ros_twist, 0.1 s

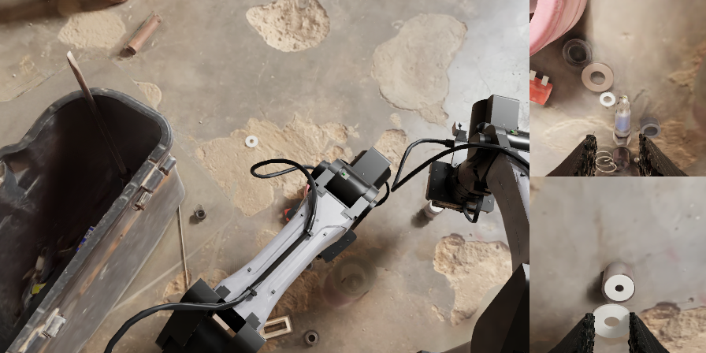R 287 -361 78, 3 -1 -100, -41 -91 0, 24. L 269 -122 58, -3 10 -99, -88 -48 -2, 28. Camera 130 -11 877, 31 -6 -95, -20 -98 0

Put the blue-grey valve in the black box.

right_twist: {linear: {x: 0.003, y: -0.002, z: -0.018}, angular: {x: 0.00, y: 0.00, z: 0.00}}
right_gripper: {position: 0.013}
left_twist: {linear: {x: 0.004, y: -0.007, z: -0.022}, angular: {x: 0.03, y: 0.02, z: 0.00}}
left_gripper: {position: 0.028}
